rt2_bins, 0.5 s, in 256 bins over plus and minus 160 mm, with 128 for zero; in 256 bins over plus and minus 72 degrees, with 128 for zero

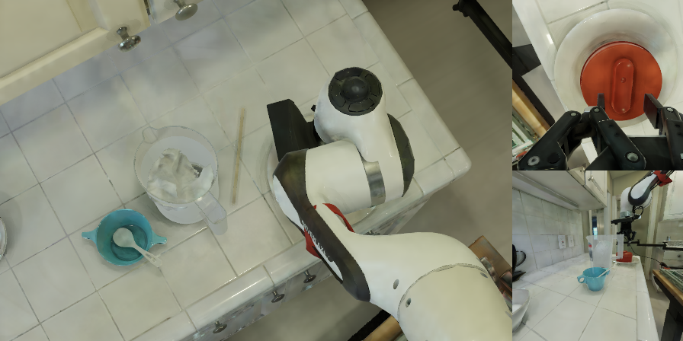R 377 -150 131, 1 0 -100, 85 -52 1, 48. Camera 193 181 1492, 18 -16 -97, -67 -74 0

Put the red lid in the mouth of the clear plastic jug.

0 128 128 128 128 128 128 116
